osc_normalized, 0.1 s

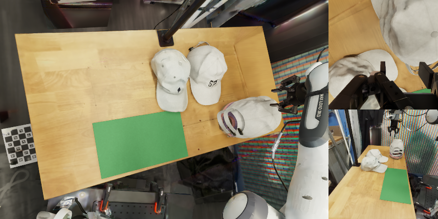R 649 -380 271, 4 2 -100, -100 1 -4, 50. Camera 383 292 886, 19 -35 -92, 15 -91 38

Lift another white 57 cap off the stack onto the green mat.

[-0.039, -0.048, -0.001, -0.015, 0.007, 0.087, -0.19]
